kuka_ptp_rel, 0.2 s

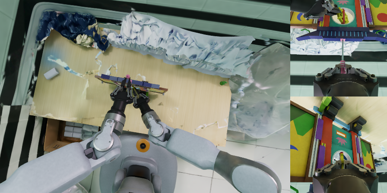R joints -139 -69 77 109 -65 -15 -32, 557 97 175, 68 53 -51, -61 79 0, 8. L joints 99 61 -67 -123 27 16 44, 577 112 355, 86 -4 -51, 4 100 0, 13. Camera 473 15 987, 6 2 -100, 15 -99 -1

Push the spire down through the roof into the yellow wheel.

R: GRIP(0.0)
L: PTP_REL {A1 1.35, A2 0.47, A3 0.52, A4 -0.23, A5 0.85, A6 1.60, A7 -0.04}
L: GRIP(0.0)
